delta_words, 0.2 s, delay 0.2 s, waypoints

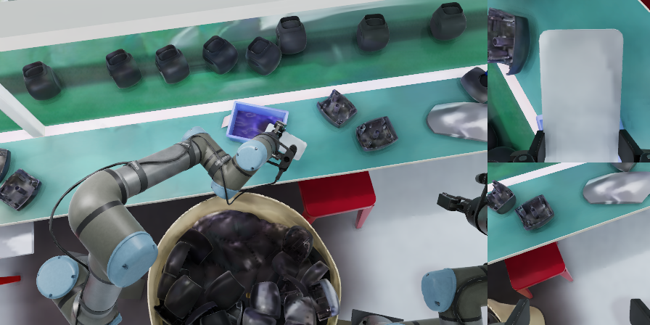R 544 1069 249, 9 89 45, 98 0 -19, 87. L 111 1345 517, 32 83 46, -42 56 -72, 66. Camera 1485, 0 95 31, 100 0 0

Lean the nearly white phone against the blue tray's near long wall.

L right 5 up 30 near 55 tipaway 11 cw 6 tipright 6 close 16
